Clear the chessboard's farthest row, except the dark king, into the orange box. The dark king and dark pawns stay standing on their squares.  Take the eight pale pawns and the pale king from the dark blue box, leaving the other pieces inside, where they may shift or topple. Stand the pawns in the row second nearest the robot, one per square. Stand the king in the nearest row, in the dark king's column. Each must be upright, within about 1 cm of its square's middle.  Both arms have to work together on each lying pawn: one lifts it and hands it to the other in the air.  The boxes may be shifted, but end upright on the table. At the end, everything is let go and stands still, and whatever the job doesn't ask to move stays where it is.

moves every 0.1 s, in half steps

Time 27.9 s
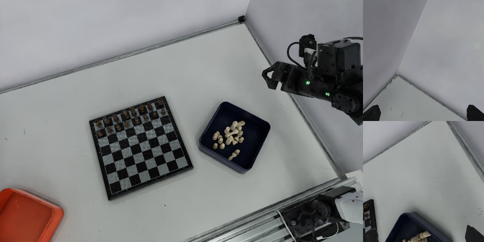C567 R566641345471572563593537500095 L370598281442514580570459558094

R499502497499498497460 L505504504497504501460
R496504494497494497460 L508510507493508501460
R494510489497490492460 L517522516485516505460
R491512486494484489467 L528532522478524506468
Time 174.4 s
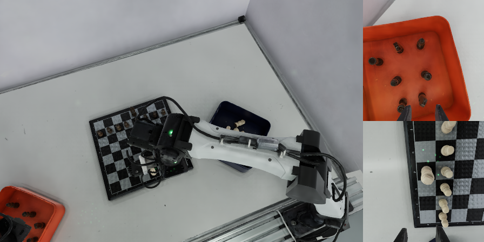C567 R490672287491600496470501595031 L390668246464585538559490580025

R551502518494484509500 L598476550517528479500
R552502521494482509500 L600476553517530479500
R552502521496480511500 L601472555518530477500
R553506519496480509500 L598472556518530477500
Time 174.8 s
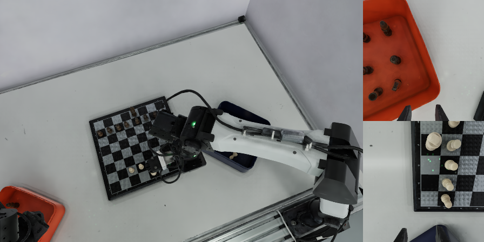C567 R501672290489599495465501594031 L403667251475585546570483569025

R557508518494480509494 L603470560520530478500
R555506518494480509494 L605470561520530478500
R555508518494480509500 L606472559518530477500
R558508517494478509500 L605470561519532475500
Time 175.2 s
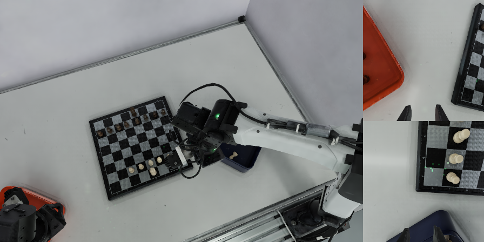C567 R512672293487599493459501591026 L416666256488584553579475557025

R558508517494478509500 L609468563519532475500
R559508515494478509500 L609468561519532475500
R559510515493478508500 L614466560520534476500
R559510513493478508500 L614464560520536476500
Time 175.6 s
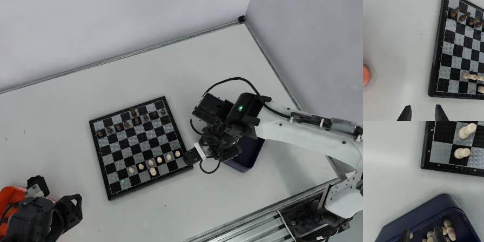C567 R523672296485598491453500588026 L428664263501581558584467544025

R558510512493478508500 L613464558520536476500
R558512510493478506500 L614462559520538476500
R555512509493478506500 L617460557520540478500
R551512507491478505500 L617460557520540478500
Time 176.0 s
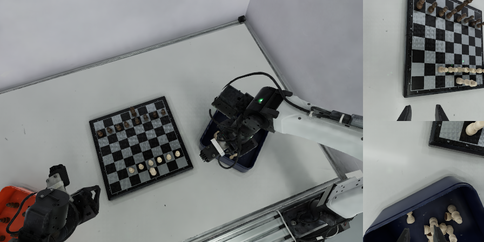C567 R533673299483598490448500585026 L441663269515578561587460530025

R547516506491480505500 L620458556520540478500
R544518503491480505500 L620458554520542476500
R543520500490482504500 L619458552520542478500
R538522498491482505500 L621456553522542477500
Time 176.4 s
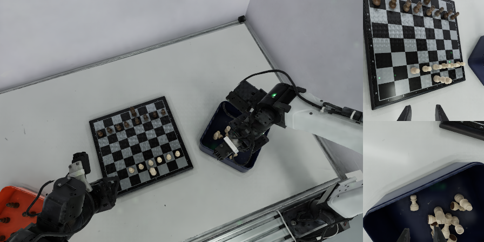C567 R541674301482598488443500582026 L453662275529573562587454514025

R530524499491484505500 L618456549522542478500
R526526495491486505500 L610458542520538478500
R515526495491488505500 L599458537519536480500
R507528494492490503500 L589460531516532481500
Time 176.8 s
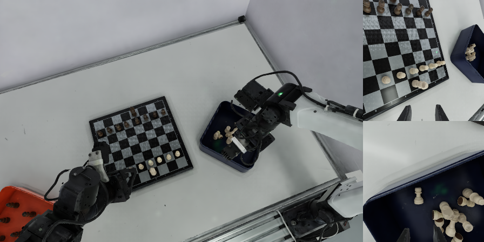C567 R545677302482598487439499580026 L464660281540569561586449501025

R503526493492492503500 L580462527516530483500
R501526492492494503500 L573464523513526484500
R501522492490496503500 L562468516512522485500
R499522491490496503500 L559470515511522487500
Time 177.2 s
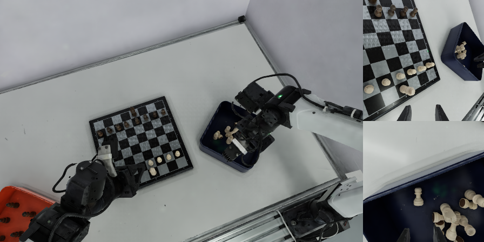C567 R545679302481597488438498578026 L470659283546566560584447494025

R497522492490498503500 L555470513511520487500
R497526490489498500500 L556470516510520487500
R498528488489498500500 L556470516510520487500
R496530488489498500500 L557470514510520487500
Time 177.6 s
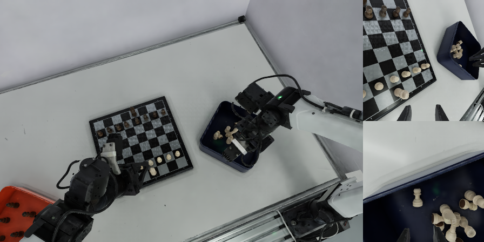C567 R545680302480597488438497578026 L472658285549565559583446490025

R499528487487498499500 L551472512510518487500
R498524488487498499500 L545474507509518488500
R500522489487498499500 L540474507509516488500
R499522487487498499500 L538474507509514488500
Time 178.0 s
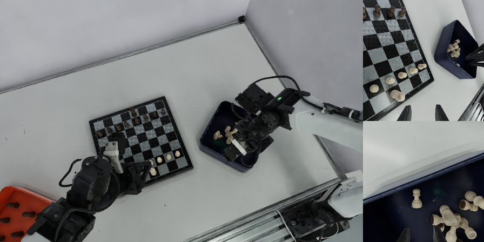C567 R545681302480597489438496578026 L474658285550564558583445488025

R501522487486498499500 L538474507509514488500
R501522486486498497500 L536474506508512490500
R501520487488498497500 L532478506506512491500
R501512492492498499500 L522482504505508493500
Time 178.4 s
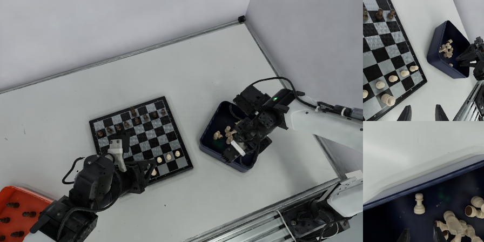C567 R545683301481597485437500578026 L478656286555560558580443483025

R499502497 L510492502501504496500
hold
L499504497
L498504499
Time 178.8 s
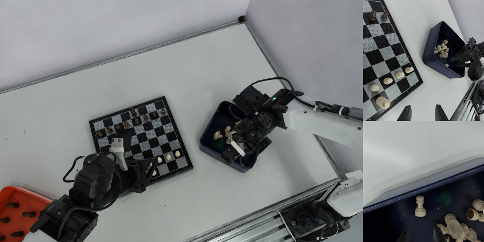C567 R545684301480597483437501577026 L479655287557559557579442481025

L498504499
L498504499
L498504499
L496504499
L498502499
hold
L496502499
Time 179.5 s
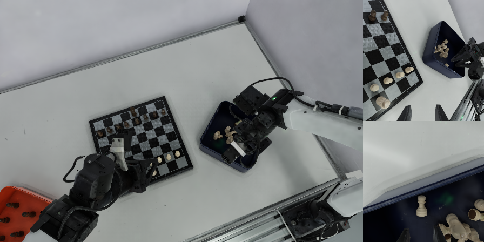C567 R545684300481597483437501577026 L479655287557559557579442481025

L496502499
L496502499
hold
hold
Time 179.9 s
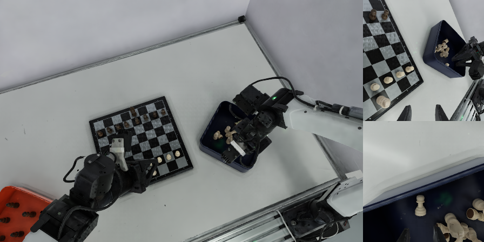C567 R545683301480597483437501577026 L479655286557559557579442482025

hold
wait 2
R503512499
R503522499
R501534496
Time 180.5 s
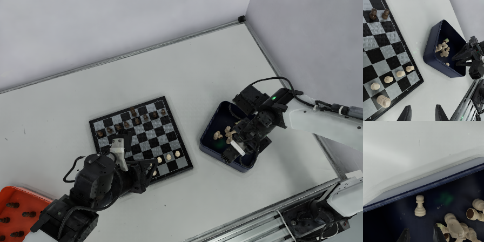C567 R544684301480597483437501578026 L479655286557560557579442482025

R500542494
R502540490
R499536491
R497530492
